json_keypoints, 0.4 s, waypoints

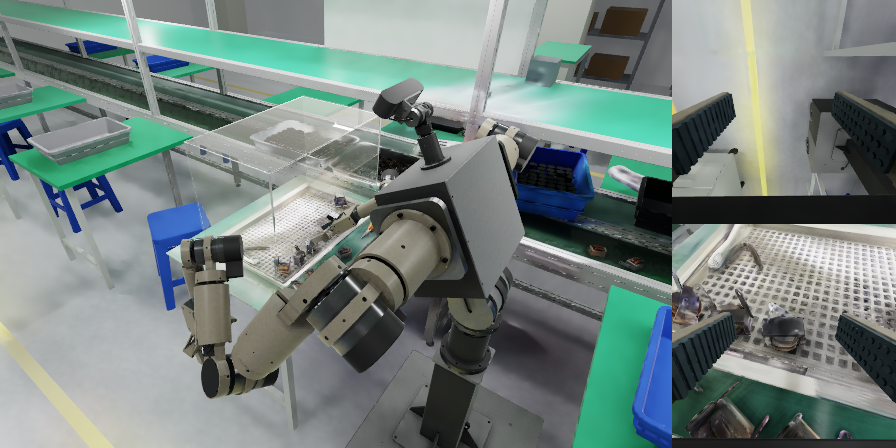R 473 -90 88, 74 20 -64, 26 -97 0, 74. L 371 455 91, -2 1 -100, 1 -100 -1, 75. Camera -255 806 923, 48 -67 -56, -81 -59 0
{"right": {"points": [383.9, -114.0, 165.2, 460.7, -44.9, 88.1, 484.9, -136.1, 88.1]}, "left": {"points": [373.5, 454.2, 211.0, 371.3, 407.1, 90.7, 370.0, 502.5, 91.3]}}

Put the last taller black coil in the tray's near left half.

{"right": {"points": [444.6, -189.7, 156.0, 544.0, -158.8, 80.0, 528.9, -251.8, 80.8]}}
